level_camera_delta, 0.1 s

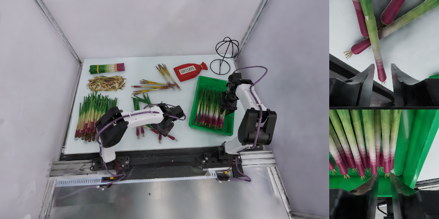R 333 871 426, 3 100 9, 97 0 -24, 20. L 2 916 323, -11 99 12, 60 -3 80, 29. Camera 963, -1 89 45, 100 1 0

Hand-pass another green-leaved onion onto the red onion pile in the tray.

R500489504503499500499 L496520496498501504499
